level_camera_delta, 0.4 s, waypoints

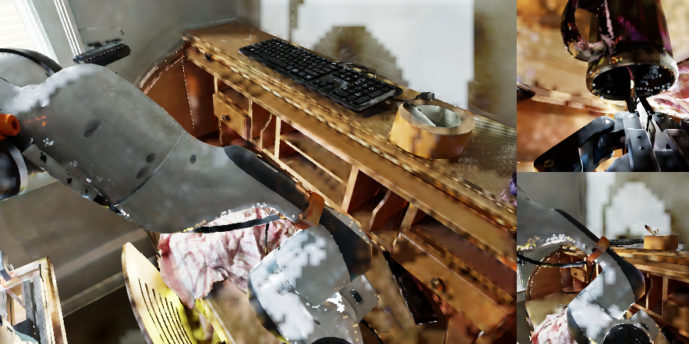R 139 627 393, 16 66 74, -97 -4 24, 8. Camera 730, 0 63 77, 100 0 0

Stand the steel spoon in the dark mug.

R504496500503500496532
